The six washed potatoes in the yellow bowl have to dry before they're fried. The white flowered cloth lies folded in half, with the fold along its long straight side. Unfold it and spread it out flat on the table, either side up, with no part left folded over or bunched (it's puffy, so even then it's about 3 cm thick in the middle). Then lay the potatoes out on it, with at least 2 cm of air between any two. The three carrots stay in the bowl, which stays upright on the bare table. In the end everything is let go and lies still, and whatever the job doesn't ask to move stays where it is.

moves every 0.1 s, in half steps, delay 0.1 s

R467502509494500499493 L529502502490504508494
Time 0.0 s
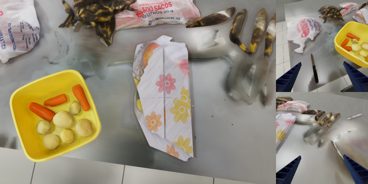C576 R601670274480559578597498526104e601636158 L391667277539556573588501452103e379628164

R436504516489500496494 L558502503477506515495
R397506525482496494487 L591504502466512524489
R377508529478498495490 L605506501461516529491
R364506532478496493484 L615508501458518532486
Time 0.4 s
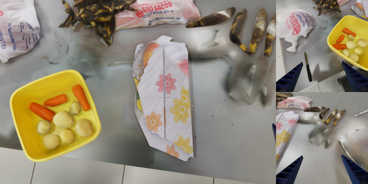C576 R587671278483567572597500523092e604627166 L404668278534572560586502449094e375614174

R361508531477496491489 L615510503456518534490
R361508531477494491484 L616512505458518534486
R365510530478494493489 L614512505460518531491
R370512531476496493484 L610510508461518529487
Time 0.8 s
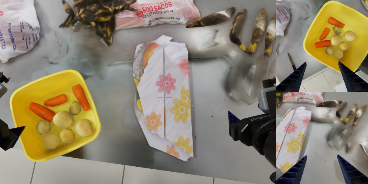C576 R559672285485579560597500524072e605604193 L427671278519594529580503440077e371600213

R370514533476498493489 L609512511461516527491
R369516535478498493484 L589508511470512521491
R370522533478500493489 L567508508475508518495e599482595
R376528532478500495485 L534504505488502509500e557464534
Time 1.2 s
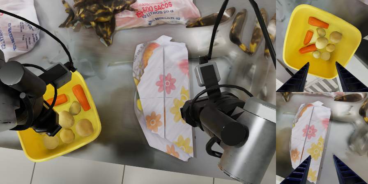C576 R532676291489589544597500525053e586584225 L446674279503600503573499431064e385606254

R380530531480500494490 L508500507
R403526526485500495489
R423520521487500497494
R462510513494502499500 Le503486495
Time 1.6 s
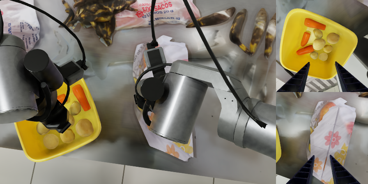C576 R510682296492594532597499525037e563583243 L449674279501600500572499431062e391602257

R485502505 Le503486495
hold
hold
hold
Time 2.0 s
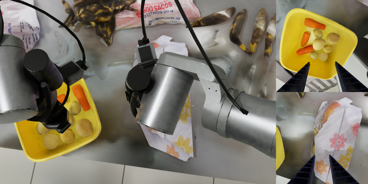C576 R507683297493595530597500524036e559585246 L449674279501600500572499431062e392601257

hold
R491516504
R482532510
R475550510498502498500
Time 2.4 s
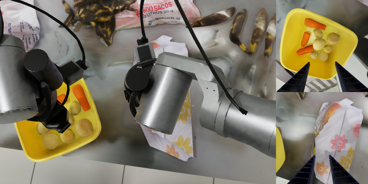C576 R505685298492595531597500524036e558586247 L449674279501600500572500431062e392600257

R472556512
R479554509e487548534
R491548504e516568533
R493538497
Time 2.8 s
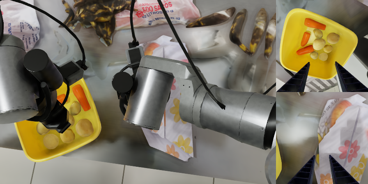C576 R501695300494595531597499524036e553593252 L449674279501600500572499431062e392600257

R495526497
R498512500500500500464
R499506496500500500464e508522507
R498502498500500500478e507514505
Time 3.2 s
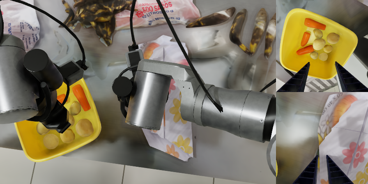C576 R501699300493595531597499523016e556600255 L449674279501600500572499431062e392600257

R499502496498500500491
R500500498498500500491
R500500498500500500491
hold
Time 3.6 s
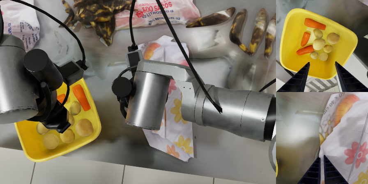C576 R501700300493595530597500523009e556601256 L449674279501600500572499431062e392600257

hold
hold
R500482500502500500491
R500462500506502501491
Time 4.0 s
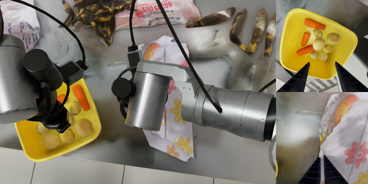C576 R501699300493595530597499523009e557601255 L449674279501600500572499431062e392600257

R504438501511502502491
R510428500513502501491
R521422501515504501491
R529420500515506501491
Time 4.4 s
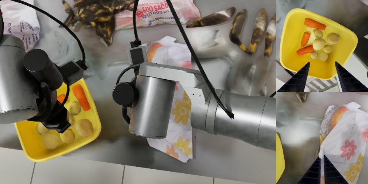C576 R502687300493593537598499521009e561594251 L449674279501600500572499431062e392600257

R539424501513508501491e547472463
R545428500511508502491e551478462
R549440499509508502491
R549448499509508502491
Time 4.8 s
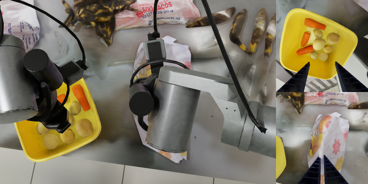C576 R511672300495589545599498515009e569588244 L449674279501600500572499431062e392600257

R529472500504506501491
R508490500
hold
hold
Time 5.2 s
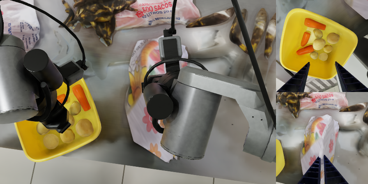C576 R516667300496588548599499512009e574587240 L449674279501600500572499431062e392600257

hold
R529484500504504499491
R560468501506508501491
R584468502506512501491
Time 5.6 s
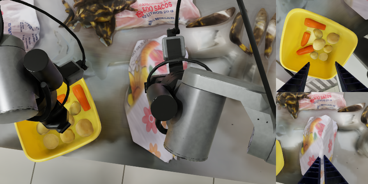C576 R520665300496587549599498510009e576586238 L449674279501600500572499431062e392600257

R593476502503516497491
R597492501501518496492
R597502501499518496492
R598520501497516495492
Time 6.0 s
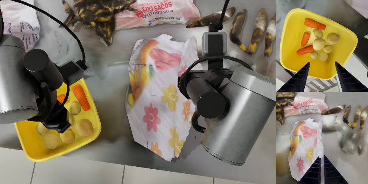C576 R538661301503586551600497499009e586587229 L449674279501600500572499431062e392600257

R597532501494516493492
R592546500490518494492
R586554501490516494492
R580564501488514494492
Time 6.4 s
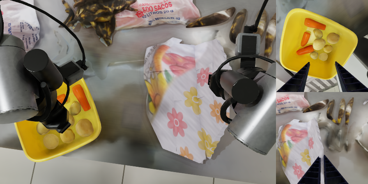C576 R557667301512588547599492489009e591591226 L449674279501600500572499431062e392600257

R571572498487514495492
R563580498485512497492
R553586500485508497492
R539582500485506499492
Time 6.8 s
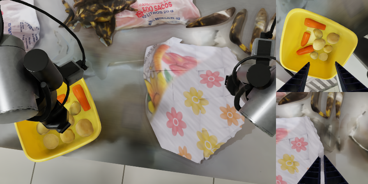C576 R570682301519591537597488481009e593596228 L449674279501600500572499431062e392600257

R526576498486504501492
R518558500490502500492
R512544499492502500492
R506522499
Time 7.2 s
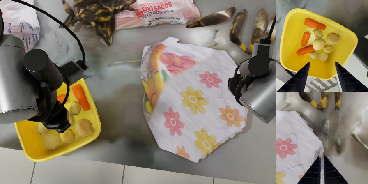C576 R575695302519594529597486480009e592600233 L449674279501600500572499431062e392600257

R502510498
R502504498
R502504498
R502504498
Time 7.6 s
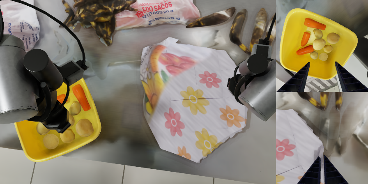C576 R576696302519594528597486480009e591601234 L449674279501600500572499431062e392600257

R502504498
hold
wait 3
R500500500500500500522
R500500500500500500522
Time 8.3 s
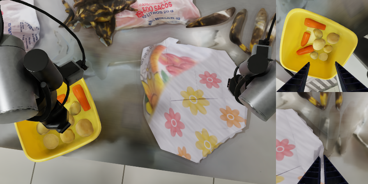C576 R576697302519594528597486480011e591601234 L449674279501600500572499431062e392600257

R502476498500500500518
R503452497
R500426484507486505500
R494418464512472508500 Le503488497
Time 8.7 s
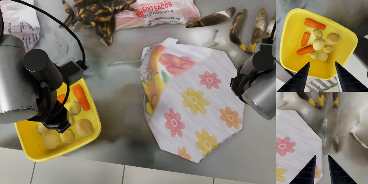C576 R576691300519594528597486482030e593600230 L449674279501600500572499431062e391600257

R486430438519452512511 L484520485497484503500e496494493
R476446421524434517511 L469540470493470508500
R476456411525428519514 L457564454488458509494
R472456412525428521509 L453574447486450509494
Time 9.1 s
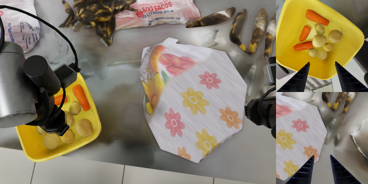C576 R574679287495590543598496520042e604600204 L445679276498600497582500443061e390600255

R475456413525432521513 L459570456488456509494
R478456413527430521509 L472562467490464508500
R483460422524438517510e490558400 L486534483495480503500
R484464430522444516506e490554428 L496512491
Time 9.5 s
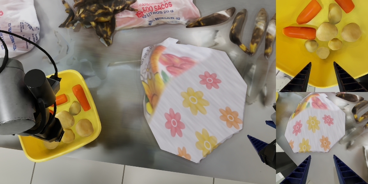C576 R568671270462580546577501564057e607610177 L438692268495599488595501469055e387604254

R494478462512472510500
R500494492503494503500
hold
hold
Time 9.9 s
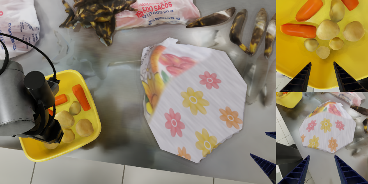C576 R567667263449574543564499577061e606616169 L438692267495599488595501470055e386605254

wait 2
L499524496498502500500
L498548492
L497556488
L497550488
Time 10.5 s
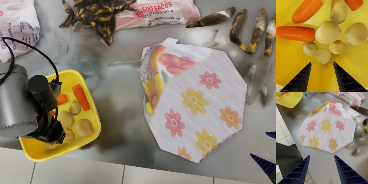C576 R567667263449574543564499577061e606616169 L438698267495599488595501469055e387606255

L498534490
L498524492
L499512496498500500474
L499504496498500500474
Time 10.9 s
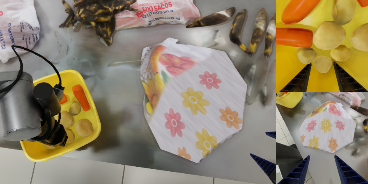C576 R567667263449574543564499577061e606616169 L438705266495599488595501469050e387609257

L500500500500500500485
L500502500500500500485
L500500500500500500485
hold
L501468504
L504438507
L532406534511508493490
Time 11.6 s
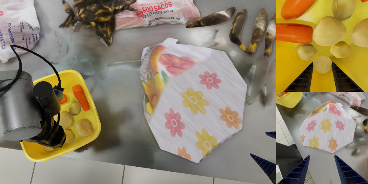C576 R567667263449574543564499577061e606616169 L438701265494599486595501469045e387607256

L556394547515514486490
L579394562522522481490
L591402568526526478490
L609424568528528477490
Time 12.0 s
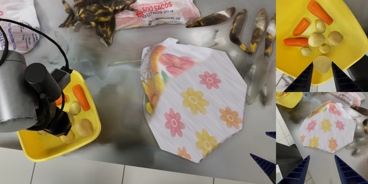C576 R567667263449574543564499577061e606616169 L450681275503600497591496458045e390601256

L620442570528526477490
L629472565526526478490
L631492565526526478490
L630514561524528478490
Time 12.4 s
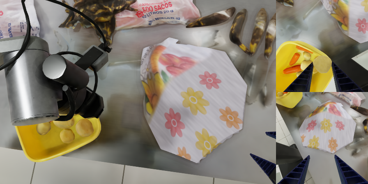C576 R567667263449574543564499577061e606616169 L475672289520597515580492440045e400599262

L629526563523528476490
L623544563524526478490e559528536
L615556565524526478490e559536534
L610562563522526481490
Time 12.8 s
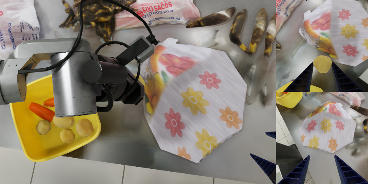C576 R567667263449574543564499577061e606616169 L502678302541588526564493423045e413604270

L609566564522524479490
L601564557520524481490
L585564551519520483490
L551556534512510489490
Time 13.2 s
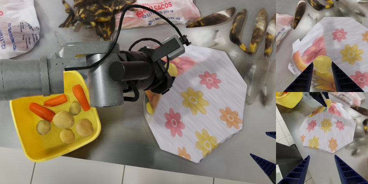C576 R567667263449574543564499577061e606616169 L524690315558576530548498412045e424616275

L520554516
L506528507500500500515
L502508502500500500515
L498504500500500500512
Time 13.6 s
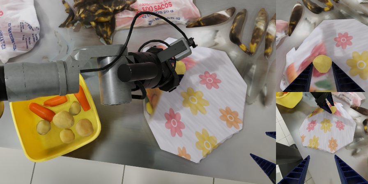C576 R567667263449574543564499577061e606616169 L529698318561573531545500411051e428623277

hold
hold
hold
hold
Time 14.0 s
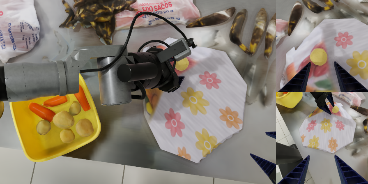C576 R567667263449574543564499577061e606616169 L529698318561573531545500411058e428623277

hold
hold
L486470493
L473442488
L437424473494494510500
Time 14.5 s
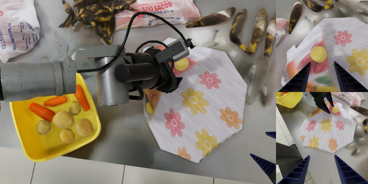C576 R567667263449574543564499577061e606616169 L526696317561573530545500411058e426620276

L406428455484488520500
L388434449483486524500
L382442447483486526500
L375456444483486526500
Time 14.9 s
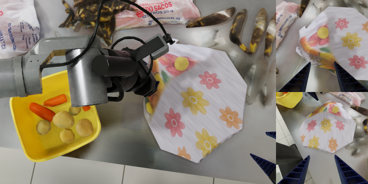C576 R567667263449574543564499577061e606616169 L506683308546585526554497416058e414608271

L375466444483486524500
L370482441481484525500
L370490441481484527500
L368494441481484527500
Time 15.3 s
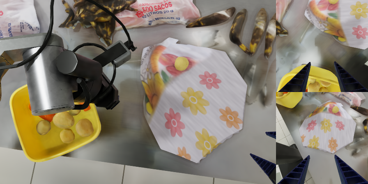C576 R567667263449574543564499577061e606616169 L479678296527595518564497423058e402600263

L366496442481484527500
L366500442481484527500
L368500441481484527500
L379528445481484525500
